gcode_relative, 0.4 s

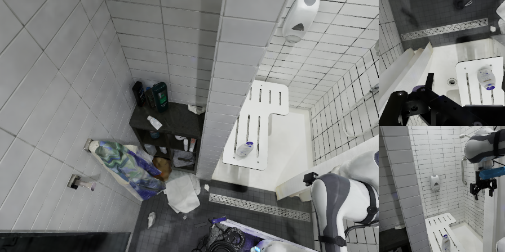R 269 -16 427, 4 -8 -100, 10 99 -8, 88. Camera -13 416 1217, 44 13 -89, 29 -96 1

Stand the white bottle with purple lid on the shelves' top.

G91 G1 X66.3 Y7.6 Z-37.7 A0.9 B0.5 C16.7 S83.5
